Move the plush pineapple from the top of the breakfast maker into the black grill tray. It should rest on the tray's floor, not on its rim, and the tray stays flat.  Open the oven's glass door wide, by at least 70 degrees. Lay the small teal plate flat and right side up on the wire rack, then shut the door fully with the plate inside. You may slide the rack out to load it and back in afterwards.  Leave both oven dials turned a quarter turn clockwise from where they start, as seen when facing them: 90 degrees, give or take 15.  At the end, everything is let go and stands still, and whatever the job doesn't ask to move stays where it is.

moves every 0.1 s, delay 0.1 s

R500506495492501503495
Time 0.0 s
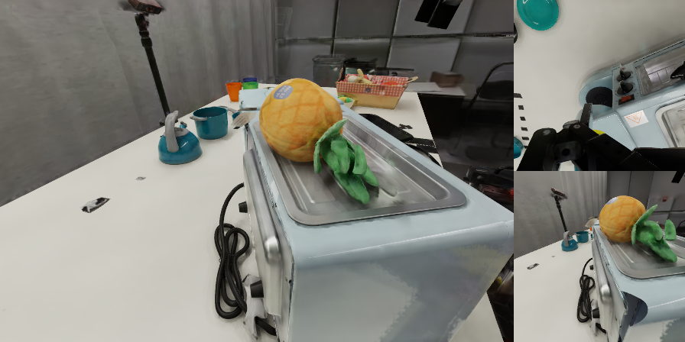C531 R556509352482598512469506405087e670408295

R500513490485503506495
R499519485478503509492
R498522483475503510495
R497523482475503511491
R495523482475504511495
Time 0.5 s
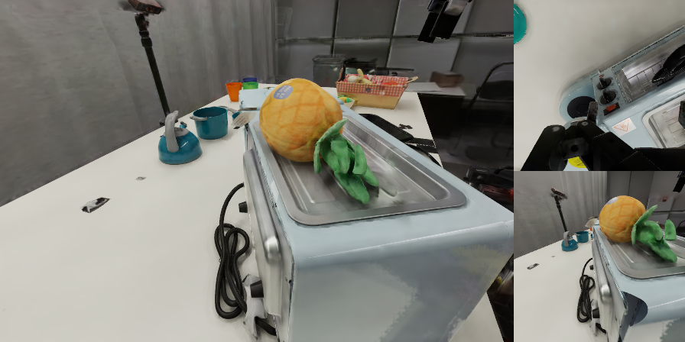C531 R557513349476597492465484408077e671408301

R495523482475504511492
R495523483475504512495
R495523484476504512490
R495523485476504511495
R496523485476504511491
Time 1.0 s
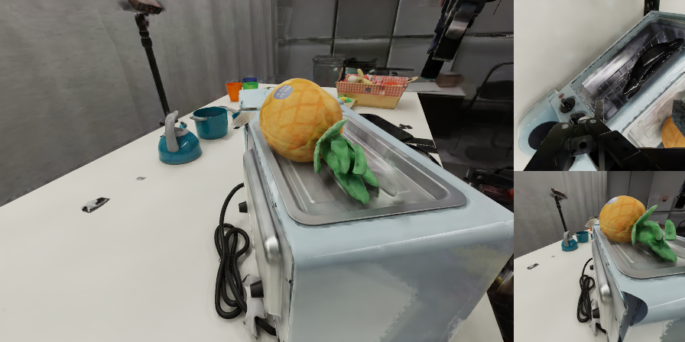C531 R557521342463585462465450421065e670407313

R496523485476504511495
R497523485476504510491
R498522485475504510495e454492532
R496521485476503509492e439491528
R495521488477503509495
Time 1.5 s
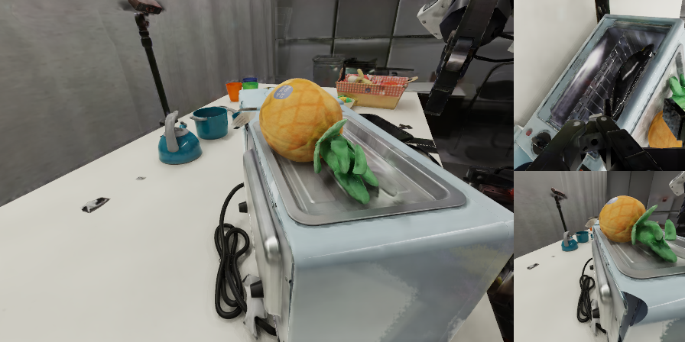C531 R557529335449562440469422445052e662406325

R493521492482502507493
R492521495487502505500
R489522495491501503500
R487522492493500503500e367509464
R490521496
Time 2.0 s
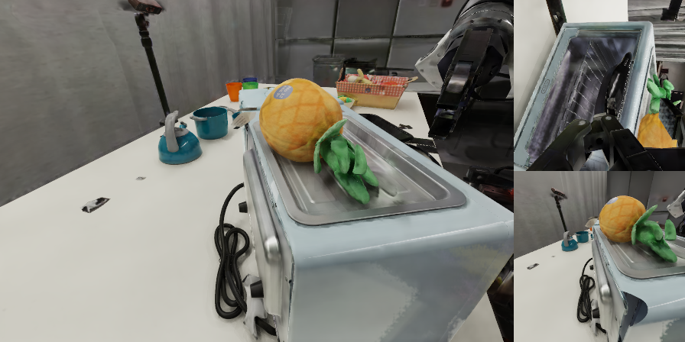C531 R555532328440538430476408470046e636404329

R491523496
R490519495502498499500
R488513493
R488508492
R489505493
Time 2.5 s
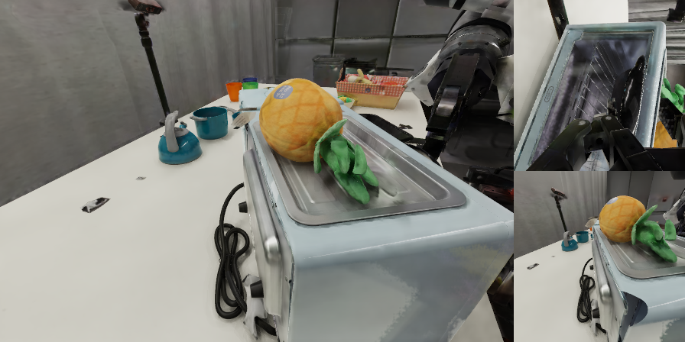C531 R552539325442538428475408471046e612407321

R490504493
R490503493
R490504493
R491504494
R493503495
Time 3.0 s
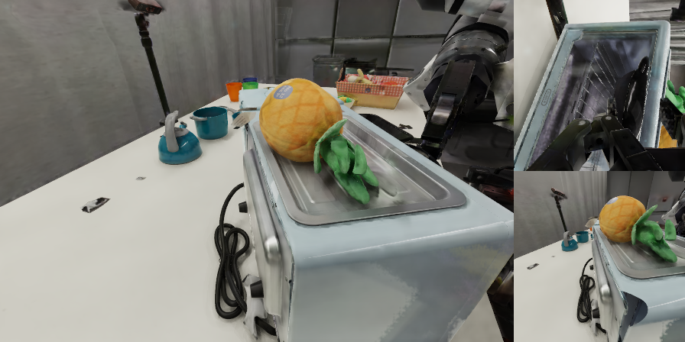C531 R550540322442538428475408471046e609408319

R494502497
R495501499
R495500499
R495500500
R495500500
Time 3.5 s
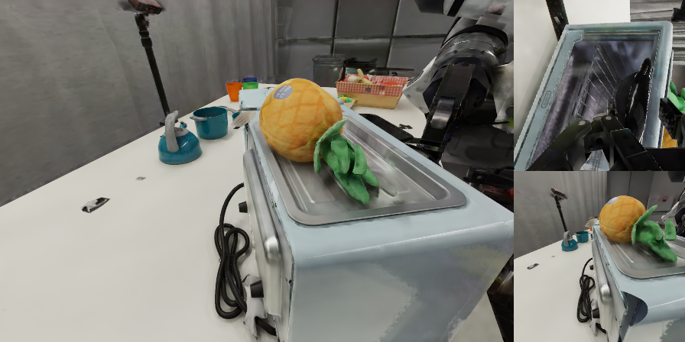C531 R549541321442538428475408471046e608408319

R496501499
R498501499
hold
hold
hold
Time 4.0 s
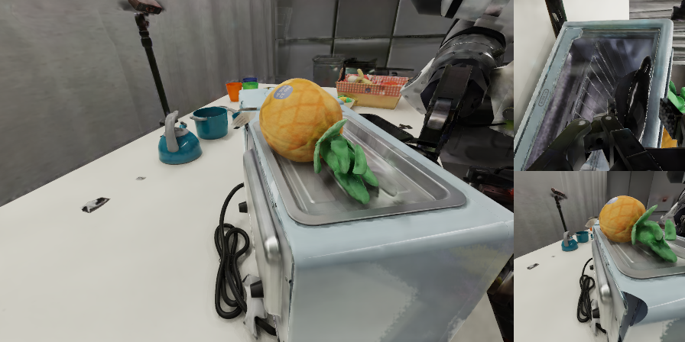C531 R548541321441538428476407470046e606409318

R500499501499500500460
R500499500499500500460
R500500501500500500460
R501500501500501500467
R500498500499501500475
